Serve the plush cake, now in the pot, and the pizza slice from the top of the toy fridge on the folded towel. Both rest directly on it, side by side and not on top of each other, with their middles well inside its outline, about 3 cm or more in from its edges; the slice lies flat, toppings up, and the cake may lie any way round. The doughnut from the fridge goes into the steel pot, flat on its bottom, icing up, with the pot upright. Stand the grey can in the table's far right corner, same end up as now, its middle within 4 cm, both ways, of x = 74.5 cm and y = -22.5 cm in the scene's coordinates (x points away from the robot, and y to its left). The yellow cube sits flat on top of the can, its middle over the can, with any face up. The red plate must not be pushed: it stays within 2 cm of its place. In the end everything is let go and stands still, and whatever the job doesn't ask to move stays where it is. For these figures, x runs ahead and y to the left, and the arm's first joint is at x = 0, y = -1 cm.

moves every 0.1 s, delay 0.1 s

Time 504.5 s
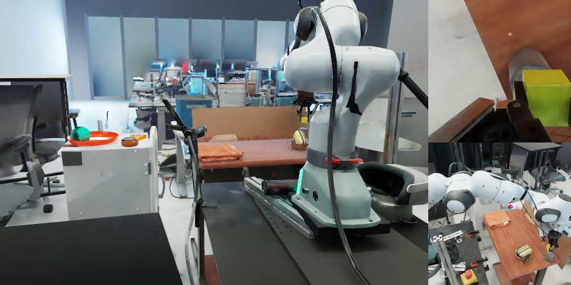C514 R609569636500600498402501519029e592471522

R501519507502496500490
R502510506502497500490
R503505507503497499490
R504502508503497499490
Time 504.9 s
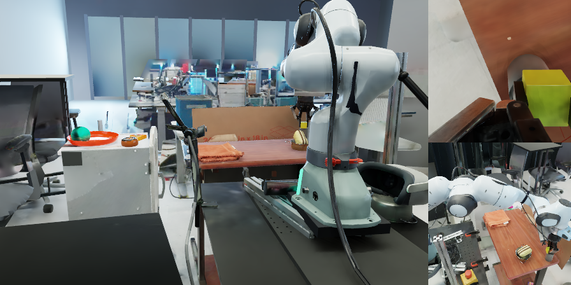C514 R608575636500600497402500517029e592475523

R504502508503497499490
R504502508503497499490
R504502508503497499490
R503502507503498500490
R503503505
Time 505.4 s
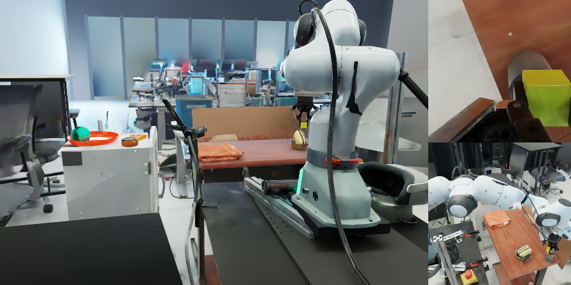C514 R608575637500600498401501516029e592475523

R503502503
R502501502
hold
hold
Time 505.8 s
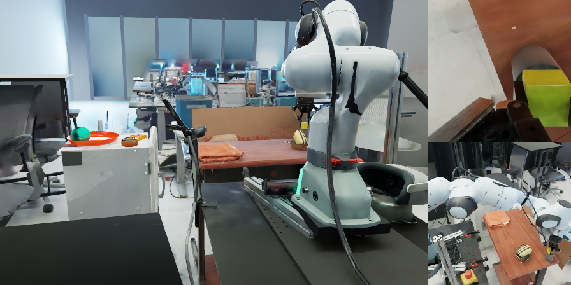C514 R610575638500600500401500515029e593476523

hold
hold
hold
hold
R500500499499500499528
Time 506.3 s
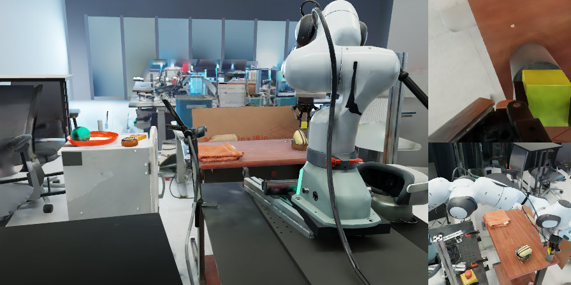C514 R609575638500600500401500515029e593476523

R500500499499500499528
R499500499499500499528
R499500499499500500521
R499500498499501500512
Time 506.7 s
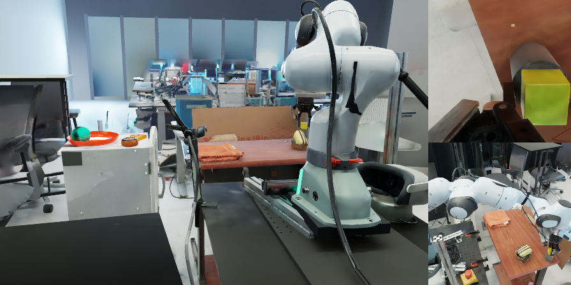C514 R609575639500600500401500515049e593476523

R500500498
R500500498
hold
hold
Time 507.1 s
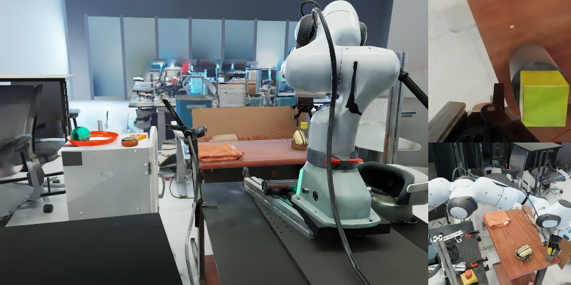C514 R609575638500600499401500515057e593477523

hold
hold
R500487500
R501475500501500500500
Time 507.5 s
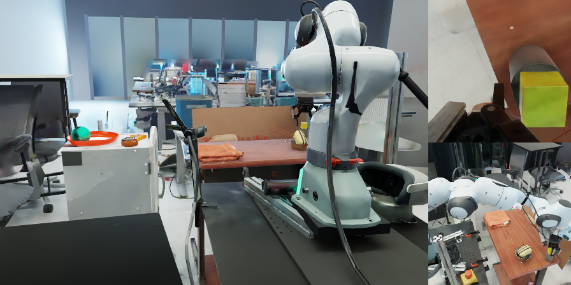C514 R609575638500600499401500515057e593476523

R498465491503498499530
R495458481504496499530
R489466461506493499528
R489477457506493500519
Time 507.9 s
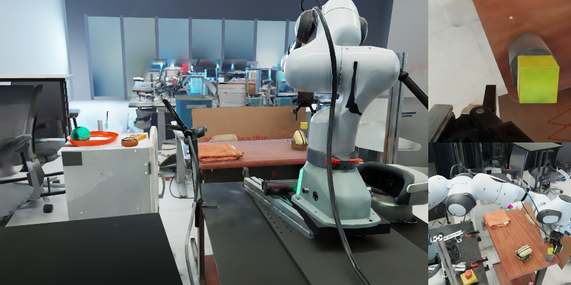C514 R609567639501600502401501515073e593471521

R485487437507490500510
R481494421510488500500
R482497428508489501500
R478497414510487500500
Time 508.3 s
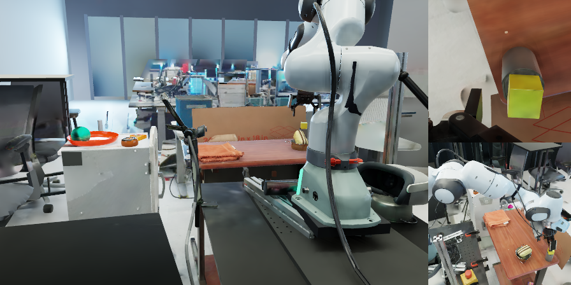C514 R606564630502599511400501508087e592455512

R476499412510487500500
R474502408511487501500
R478510422509490501500
R484516439507492500500
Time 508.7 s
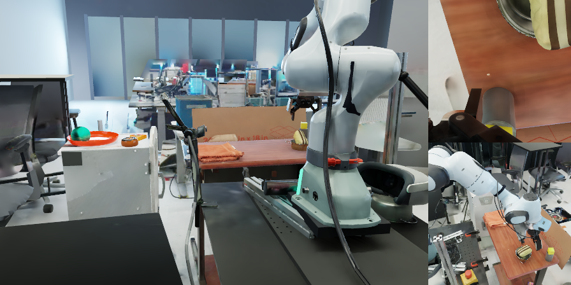C514 R600566613499598520400500497087e592442501

R490512458505494500500
R493507473503496500500
R496500481503497500500
R497496485502497500500
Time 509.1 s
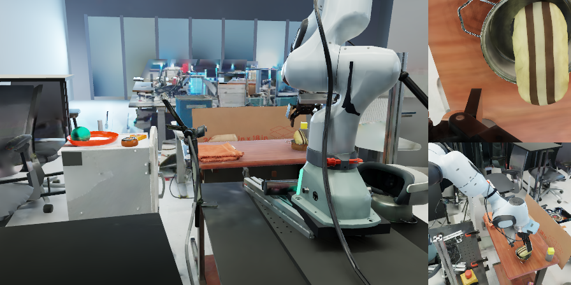C514 R598571604499597523400500493087e591439496

R497495486502497500500
R497495486502498500500
R497497486
R497500486
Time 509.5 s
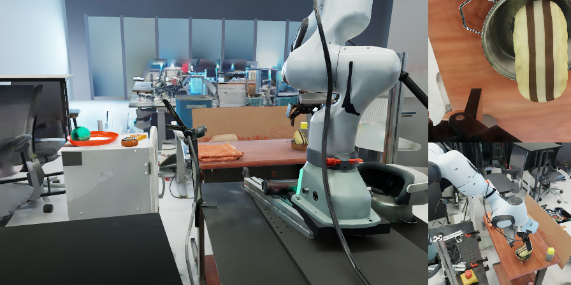C514 R598569603499597526400501492087e591438495

R497502489
R498503494
R499503499
R500502502
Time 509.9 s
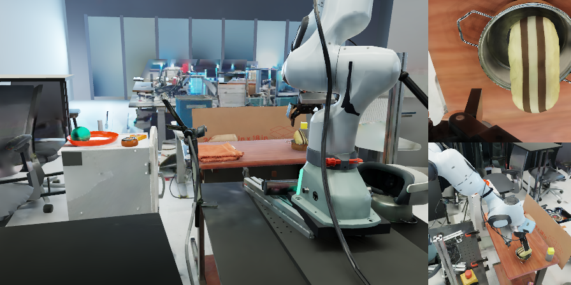C514 R597569599498597526400501491087e591436493

R500502503
R500501503
R500501503
R500501503
R500501503
R500501503
R500501503
R500501503
R500502503
R500502503
R500502502
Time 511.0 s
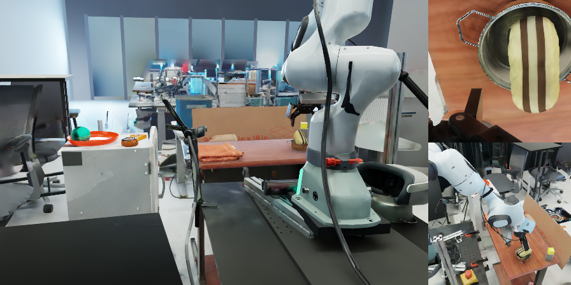C514 R597569600498597526400500491087e591436493

hold
hold
hold
hold
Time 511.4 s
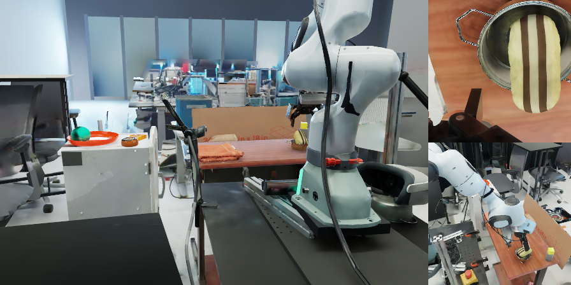C514 R597570600498597526400500491087e591437494

hold
R499508503
R499516506500499500500
R499526510
R500534512
R502534510
R503532508
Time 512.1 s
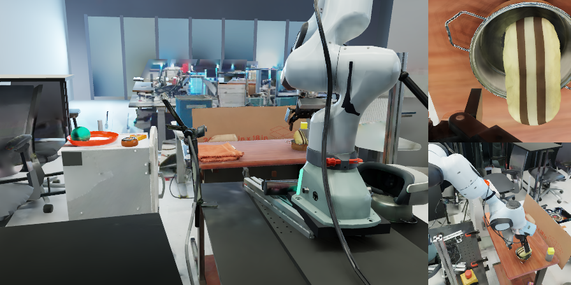C514 R596576602497597525400499491087e592440498

R503521506
R503511505
R503503504
R504499503
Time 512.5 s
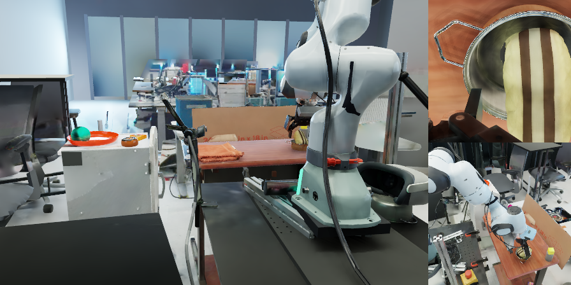C514 R595583603496597525400498490087e594444502

R504498502
R503499501
R502500500500500499460
R500500499500500500460
